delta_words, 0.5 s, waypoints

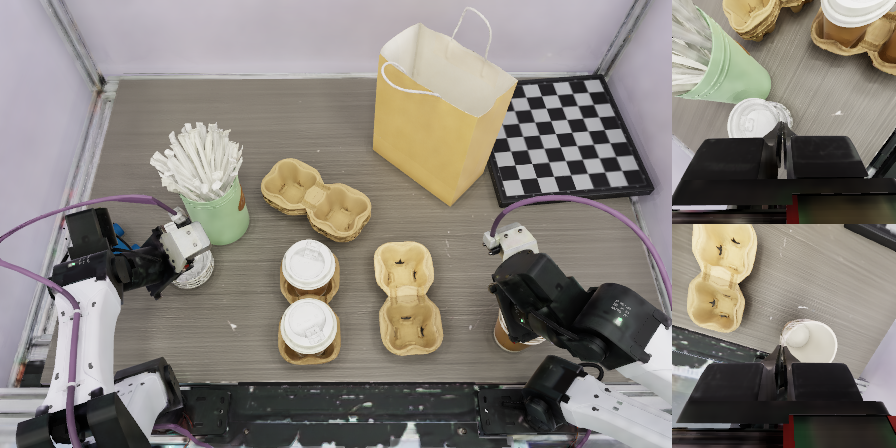R 261 809 299, -12 82 56, 93 -10 35, 4. L -256 845 401, 57 63 52, 50 24 -83, 2. Camera 951, -1 87 49, 100 1 0

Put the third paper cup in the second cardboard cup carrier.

R left 4 up 98 near 4 tipright 1 close 3 L tipaway 0 close 1
